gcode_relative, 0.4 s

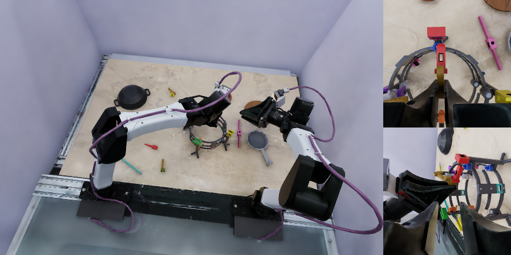R 325 -217 196, 55 79 -27, 9 -38 -92, 31. L 322 -96 144, 63 -30 -72, -41 -91 2, 8. Camera -118 -37 864, 47 3 -88, 10 -99 2

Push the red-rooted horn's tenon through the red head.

T1 G91 G1 X20.1 Y8.4 Z-44.1 A4.0 B5.9 C-0.4 S31.7
T2 G91 G1 X-0.3 Y0.1 Z0.0 A0.3 B-0.1 C0.2 S0.0
